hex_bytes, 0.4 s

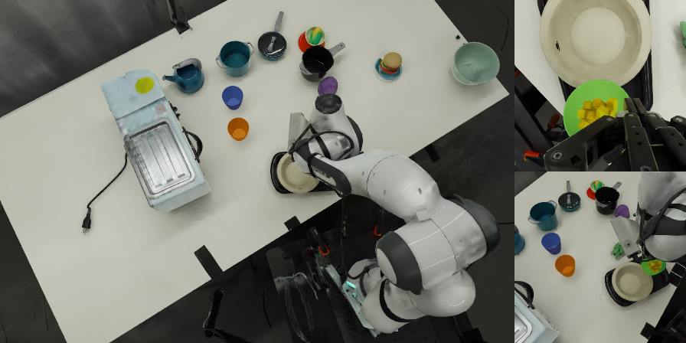R 215 1261 345, 9 99 -12, 11 11 99, 4. Camera 1389, 0 98 22, 100 0 0

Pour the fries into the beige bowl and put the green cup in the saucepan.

8067F48038108027FAFF9
